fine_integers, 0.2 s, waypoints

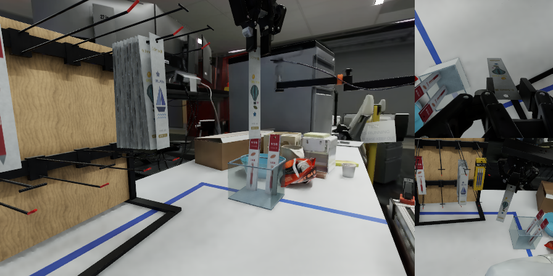R 337 -16 386, -3 6 -100, 39 92 4, 33. Camera 191 398 267, 54 -83 -13, -84 -54 -2
33654,-1553,38601,-6097,-30417,-789,3260

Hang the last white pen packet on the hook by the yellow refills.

33614,1947,39413,-2506,-31038,-58,0
